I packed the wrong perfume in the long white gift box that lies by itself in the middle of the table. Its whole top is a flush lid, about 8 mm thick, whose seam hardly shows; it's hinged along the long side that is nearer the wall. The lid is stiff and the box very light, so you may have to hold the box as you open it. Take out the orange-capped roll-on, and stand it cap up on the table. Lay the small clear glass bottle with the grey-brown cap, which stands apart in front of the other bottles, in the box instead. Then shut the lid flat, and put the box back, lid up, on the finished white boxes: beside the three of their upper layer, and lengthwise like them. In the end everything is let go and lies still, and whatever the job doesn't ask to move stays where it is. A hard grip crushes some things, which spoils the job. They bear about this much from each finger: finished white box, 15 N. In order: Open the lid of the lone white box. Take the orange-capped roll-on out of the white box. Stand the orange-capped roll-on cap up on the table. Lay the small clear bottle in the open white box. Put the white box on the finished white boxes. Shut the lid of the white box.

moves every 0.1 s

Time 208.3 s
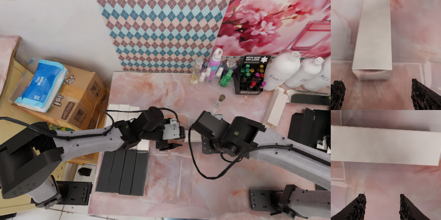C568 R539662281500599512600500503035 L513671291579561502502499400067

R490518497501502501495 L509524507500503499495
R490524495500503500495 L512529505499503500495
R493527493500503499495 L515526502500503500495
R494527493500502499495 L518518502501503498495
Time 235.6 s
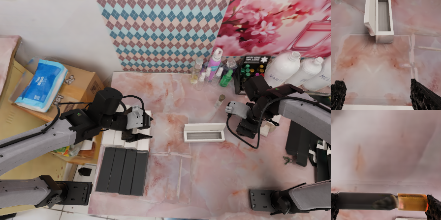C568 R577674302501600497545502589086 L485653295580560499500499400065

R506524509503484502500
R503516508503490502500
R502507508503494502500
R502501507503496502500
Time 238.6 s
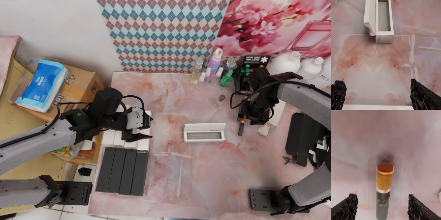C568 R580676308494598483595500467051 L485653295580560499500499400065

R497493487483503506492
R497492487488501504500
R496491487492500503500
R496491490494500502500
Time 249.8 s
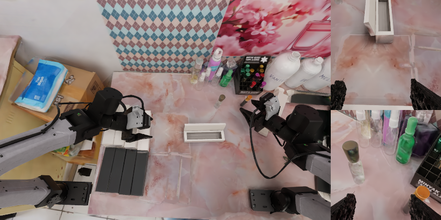C568 R575656318449546573581496559056 L485653295580560499500499400065

R474511488492473499500
R476513489493480501500
R479513492494486501500
R482509495496489502500
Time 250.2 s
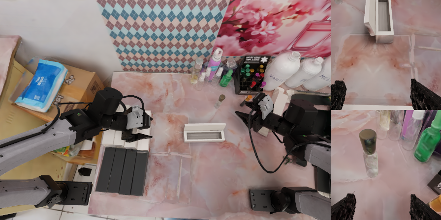C568 R571661317441551563572498569056 L485653295580560499500499400065

R483504498498491502500
R482503499499491502500
R481501500500491502500
R482499502501492503500
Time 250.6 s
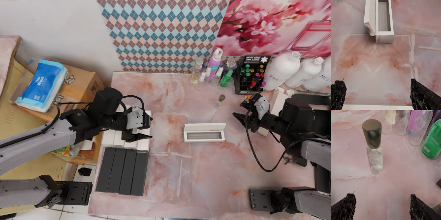C568 R570664317440553559570500572056 L485653295580560499500499400065

R484496502501493503500
R486494501502493503500
R487492501502494503500
R488493500501494503500
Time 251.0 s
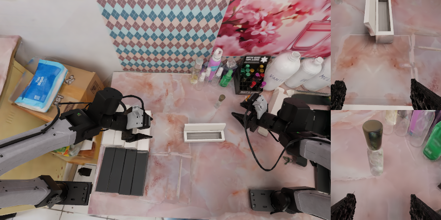C568 R569664318439553559569499572056 L485653295580560499500499400066

R488494499501494503500
R488494499501494503500
R490496498500495502500
R493497499500496502500
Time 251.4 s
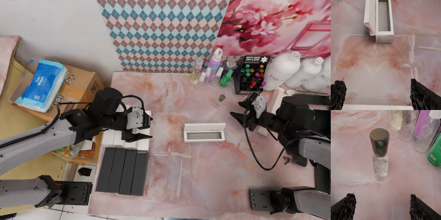C568 R567663318436551557566500575056 L485653295580560499500499400066

R496499499
R499501498
R500501498
hold
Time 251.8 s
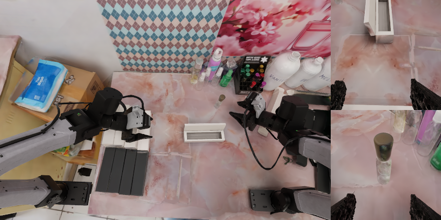C568 R566663318434551556565501576056 L485653295580560499500499400066

hold
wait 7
R493507506
R484512513
R478516520
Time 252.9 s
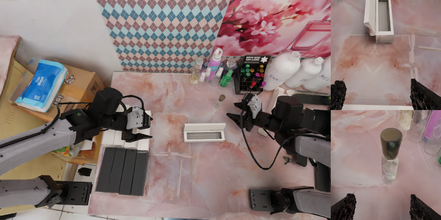C568 R562666318433553552563502578056 L485653295580560499500499400066

R478513527502503500500
R482505530505505500495
R485502530505505501495
R488501526505505501494
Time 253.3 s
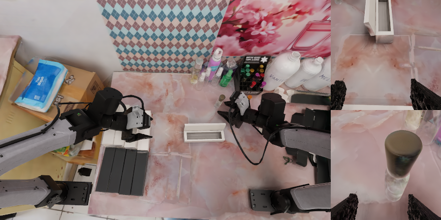C568 R556671323433553551562502579051 L485653295580560499500499400066

R490502524504505501500
R494500518503505501500
R498498514503505501500
R500496512503505501495
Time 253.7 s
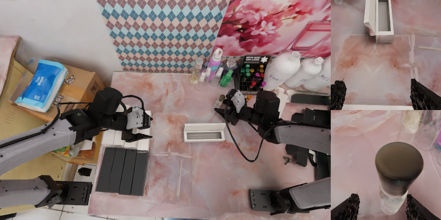C568 R553672325433553553562501578048 L485653295580560499500499400066

R501497511503504501495
R500498509502504501490
R500498509502503501490
R500498507501503501490
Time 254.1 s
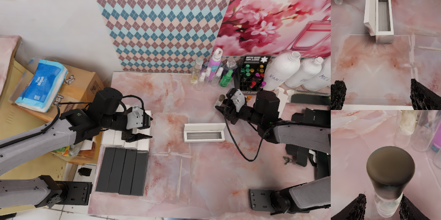C568 R554672327434552554564501577035 L485653295580560499500499400066

R500498505501502501490
R500499503501501500490
R500500501500500500490
R500501500500500500490
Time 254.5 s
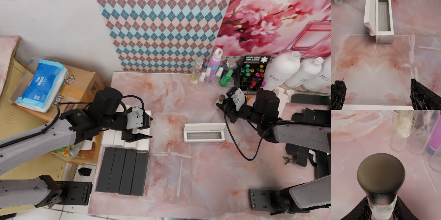C568 R554671328435551556565500576023 L485653295580560499500499400066

R500500500500500500490
R500501499500500500495
R500500499500500500495
R499479497499499495495
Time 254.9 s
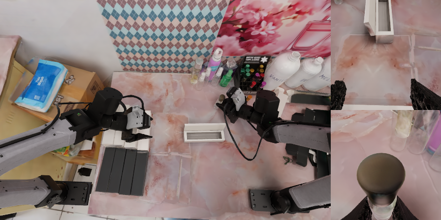C568 R554671328435551556565500576023 L485653295580560499500499400066

R499458495498498491505
R497452489497496484500
R497455483497494480500
R498480472492494475500
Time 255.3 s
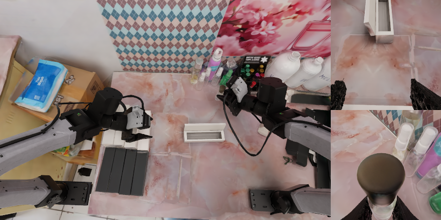C568 R550654329439556556563491577023 L485653295580560499500499400066

R502501464488495471500
R504504462488495469500
R506496464490495469500
R507488467492495469500
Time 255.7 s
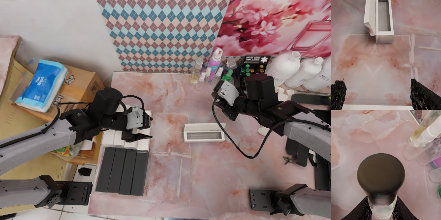C568 R546654321453576546554484582023 L485653295580560499500499400066

R508485468493495469500
R510488467493495469500
R512493466492495469500
R514501466491495467500
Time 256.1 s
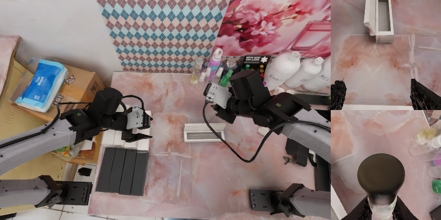C568 R541646315469586541544474586023 L485653295580560499500499400066

R514507467490495466500
R515510467490495466500
R516509468491496466500
R517509468491496466500
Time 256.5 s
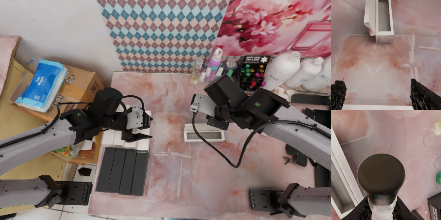C568 R538647307491593535529469591023 L485653295580560499500499400066

R517509469492497466500
R518509469492498466500
R519508470492498466500
R521506471492498465500
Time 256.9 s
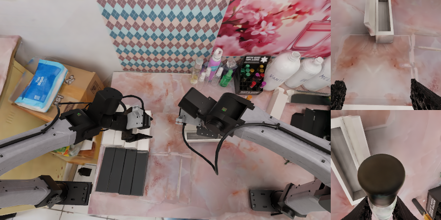C568 R534651300513594530516468593023 L485653295580560499500499400066

R522505471493498465500
R523503471493498465500
R524501473493498467500
R526497478494498472500
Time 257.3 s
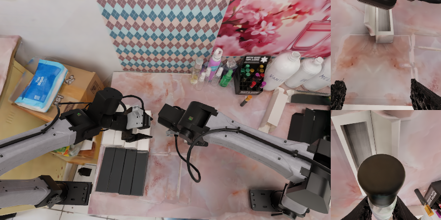C568 R531655294533591527505470595023 L485653295580560499500499400066

R528497484496500477500
R529497488497500482500
R527499491497500484500
R525501492497500485500
